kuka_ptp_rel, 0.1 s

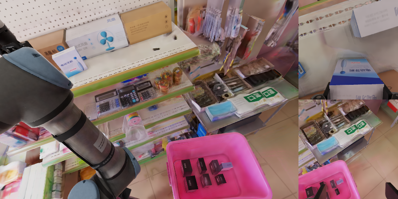R joints -72 -54 -111 -77 81 15, 378 -357 142, 49 -1 -87, 2 -100 2, 88. L joints -27 -107 -60 -103 90 222, 397 777 108, 0 0 -100, -35 94 0, 70. Camera 71 3 468, 53 31 -79, 31 -94 -16

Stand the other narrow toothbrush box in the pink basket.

R: GRIP(87.6)
L: PTP_REL {A1 0.00, A2 -0.24, A3 1.07, A4 -0.85, A5 0.00, A6 0.00}
L: GRIP(30.2)
